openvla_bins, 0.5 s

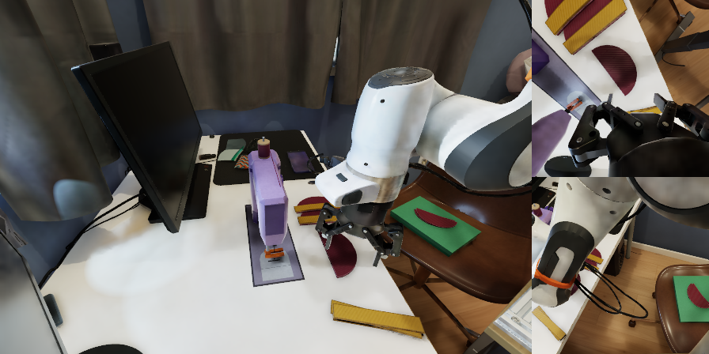R 174 160 478, 1 84 54, 89 24 -39, 89. Camera 460, -2 -83 -55

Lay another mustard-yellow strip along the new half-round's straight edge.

132 140 106 129 189 169 255
